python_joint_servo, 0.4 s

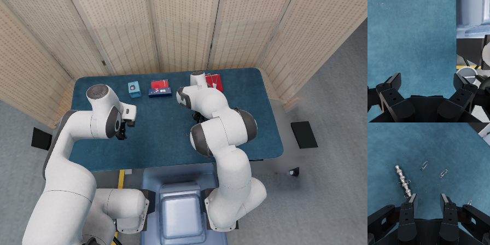R joints 29 30 -18 -113 7 115 93, 486 -158 67, -43 -13 -89, -69 68 23, 38. L joints -1 -40 0 -153 -1 113 46, 334 242 312, -1 -1 -100, -100 3 1, 85. Camera 5 -21 1149, 39 -2 -92, -2 -100 2
right.servo_j([0.500, 0.527, -0.312, -1.964, 0.123, 2.000, 1.629])
right.gripper.move(0.038)
left.servo_j([-0.013, -0.692, -0.004, -2.666, -0.011, 1.966, 0.799])
left.gripper.move(0.085)

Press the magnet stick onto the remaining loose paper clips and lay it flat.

right.servo_j([0.401, 0.292, -0.296, -2.383, 0.137, 2.571, 1.196])
